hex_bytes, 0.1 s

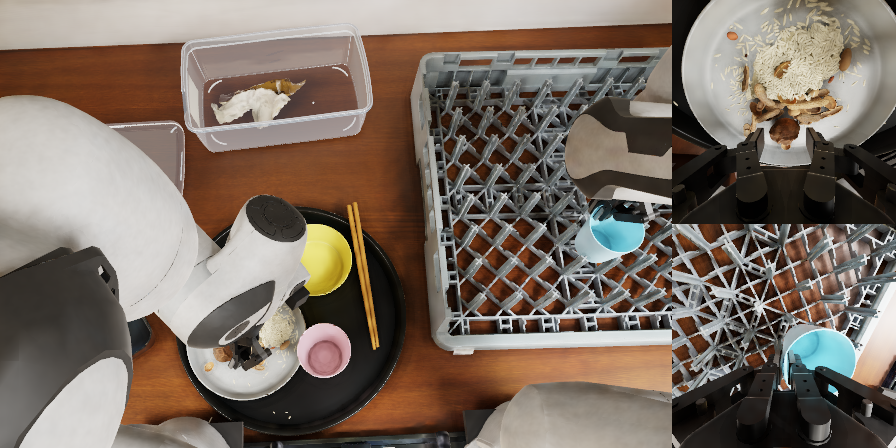R 384 740 316, 4 99 -11, 39 -12 -91, 7. L -166 851 136, -31 91 -27, 66 0 -75, 44. Camera 889, 0 93 37, 100 0 0

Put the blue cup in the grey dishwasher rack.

8077FD801800800800AF38028018047FB7F77FDF35
